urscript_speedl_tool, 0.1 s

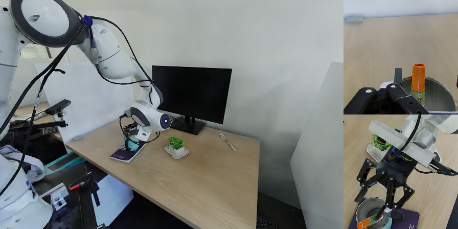R -265 402 761, -68 39 62, 67 -3 75, 58. Camera 571, 0 40 92, 100 1 0

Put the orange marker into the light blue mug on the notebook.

speedl(in_tool([0.063, 0.000, -0.064, 0.00, 0.00, 0.00]), a=5)
rq_move(0)
